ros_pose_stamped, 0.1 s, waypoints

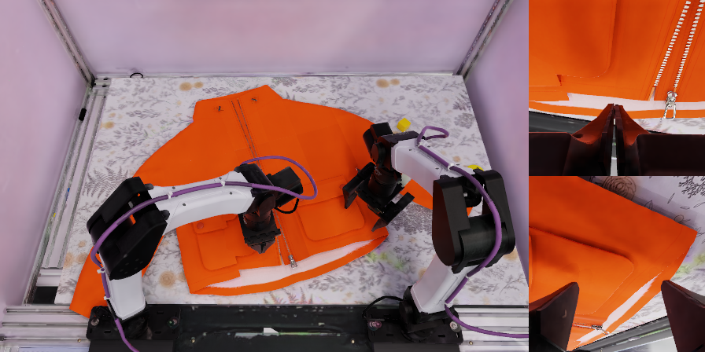R 254 -219 53, -3 1 -100, -72 -70 1, 81. L 165 29 65, 7 4 -100, 27 -96 -2, 0. Camera -173 0 971, 50 2 -86, 1 -100 -2
right_pose: {position: {x: 0.2536, y: -0.2188, z: 0.0526}, orientation: {x: 0.921, y: -0.390, z: -0.013, w: 0.002}}
right_gripper: {position: 0.0810}
left_pose: {position: {x: 0.1653, y: 0.0292, z: 0.0651}, orientation: {x: -0.990, y: -0.136, z: -0.038, w: 0.015}}
left_gripper: {position: 0.0000}

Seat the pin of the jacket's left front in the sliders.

right_pose: {position: {x: 0.2538, y: -0.2227, z: 0.0268}, orientation: {x: 0.924, y: -0.382, z: -0.009, w: 0.000}}
right_gripper: {position: 0.0804}
left_pose: {position: {x: 0.1579, y: 0.0331, z: 0.0412}, orientation: {x: -0.997, y: -0.082, z: 0.000, w: 0.007}}
